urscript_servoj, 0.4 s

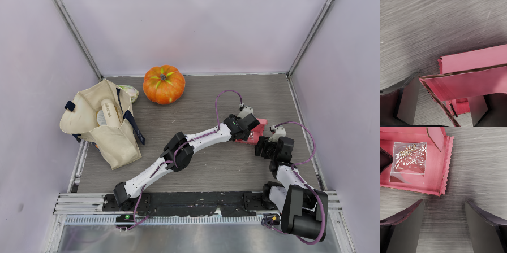R joints -14 57 8 12 -14 -2, 253 -329 24, 81 4 -59, -3 -99 -10, 60. L joints -62 155 141 -42 -27 -32, 342 -210 21, 63 -22 -75, -36 -93 -3, 65. Camera -168 12 962, 50 1 -87, -1 -100 -2
servoj([-0.2423, 0.9992, 0.1312, 0.2154, -0.2383, -0.0435]) # right
rq_move(81) # right
servoj([-1.0754, 2.7056, 2.4573, -0.7379, -0.4749, -0.5588]) # left
rq_move(66) # left

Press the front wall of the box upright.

servoj([-0.2365, 1.0101, 0.1434, 0.2350, -0.2453, -0.0545]) # right
rq_move(80) # right
servoj([-1.0732, 2.7108, 2.4398, -0.7604, -0.4546, -0.5503]) # left
rq_move(67) # left
